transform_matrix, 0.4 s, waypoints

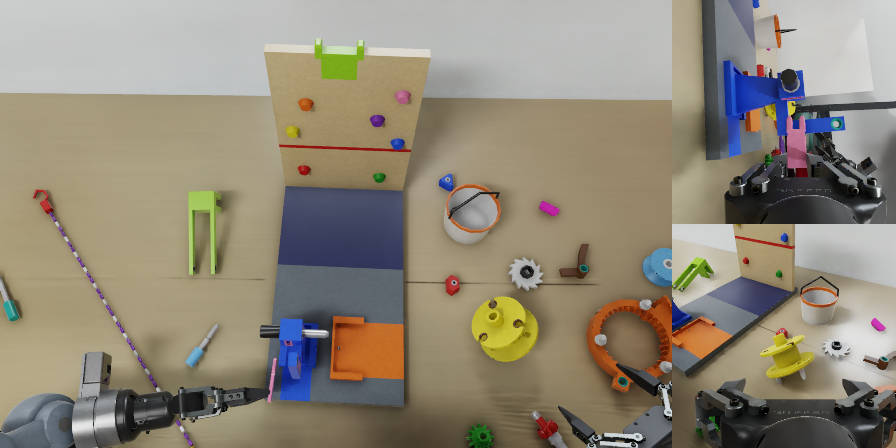R 295 -336 138, 69 44 -58, 53 -85 -2, 103. L 290 106 100, 17 -98 -6, -9 -8 99, 21. Camera 152 1 913, 45 0 -90, 0 -100 0
right matrix: 0.500 0.527 0.687 0.295 0.291 -0.849 0.440 -0.336 0.815 -0.020 -0.579 0.138; gripper: 0.103
left matrix: 0.982 -0.086 0.166 0.290 0.160 -0.079 -0.984 0.106 0.098 0.993 -0.064 0.100; gripper: 0.021

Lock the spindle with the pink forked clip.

right matrix: 0.501 0.527 0.687 0.295 0.291 -0.850 0.440 -0.337 0.815 -0.021 -0.579 0.138
left matrix: 0.975 -0.019 0.220 0.290 0.221 0.005 -0.975 0.082 0.017 1.000 0.009 0.101; gripper: 0.000
